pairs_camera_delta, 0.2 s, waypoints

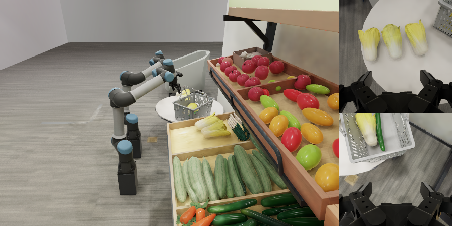R 62 -195 1987, 26 78 57, 55 37 -75, 85. L 4 -440 2578, 42 77 48, -3 54 -84, 85. Camera 1091, 0 -90 -44

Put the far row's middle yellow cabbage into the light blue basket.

R: position x=-17 y=-18 z=-63 rotation rx=+1.0 ry=+8.9 rz=+2.4 grip=+1 | L: grip=+1
